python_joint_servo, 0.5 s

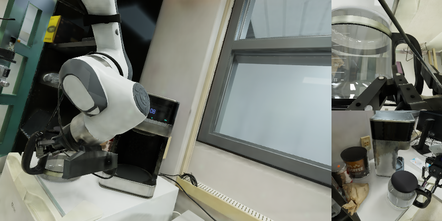R joints -4 44 5 -107 61 123 -144, 574 176 109, -9 77 -63, -99 -13 -2, 33. Camera 361 -323 304, 82 58 2, 55 -79 28
arm.servo_j([-0.068, 0.762, 0.093, -1.861, 1.059, 2.143, -2.516])
arm.gripper.move(0.033)

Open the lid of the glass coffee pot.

arm.servo_j([-0.196, 0.557, 0.216, -2.133, 1.537, 2.287, -2.638])
arm.gripper.move(0.077)
